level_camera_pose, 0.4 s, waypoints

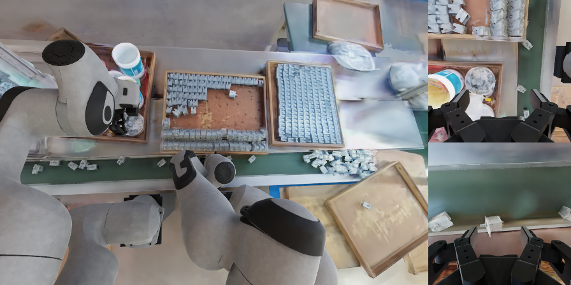R 67 900 142, -8 96 27, -100 -8 -2, 60. L -238 645 241, 0 100 0, 4 0 -100, 85. Camera 960, 10 96 24, 99 -10 0
R517725285492596527400492498060 L441661310500600500504500400085

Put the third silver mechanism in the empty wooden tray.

R520729285494597524400495497060
